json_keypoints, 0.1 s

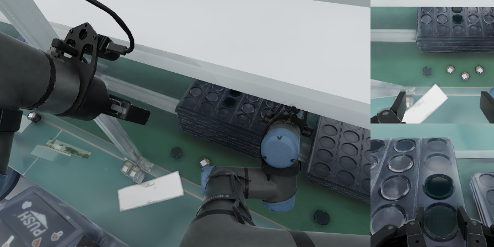R 687 -151 156, 75 0 -67, 0 -100 0, 43. L 373 147 456, 45 1 -89, 2 -100 0, 88. Camera 207 -141 833, 41 36 -84, 47 -87 -15
{"right": {"points": [597.3, -151.3, 236.3, 686.6, -119.4, 156.3, 686.9, -182.8, 156.4]}, "left": {"points": [319.4, 146.1, 563.7, 374.0, 93.0, 456.6, 372.4, 200.5, 456.4]}}

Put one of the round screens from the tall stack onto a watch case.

{"right": {"points": [588.8, -151.6, 249.6, 679.2, -137.8, 171.1, 679.7, -161.0, 171.0]}}
